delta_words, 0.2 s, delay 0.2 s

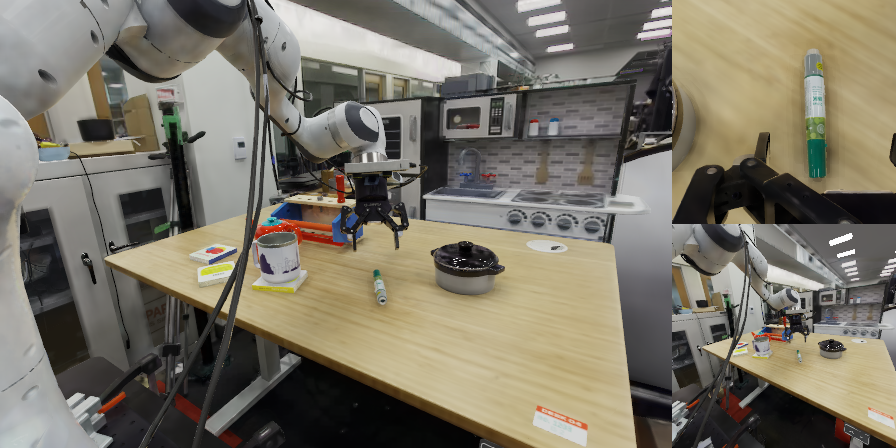R 71 275 697, -1 82 -58, -100 0 2, 88. Camera 348, -2 29 96, 100 6 0

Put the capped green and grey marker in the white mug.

R right 1 down 19 away 1 tipaway 0 close 40
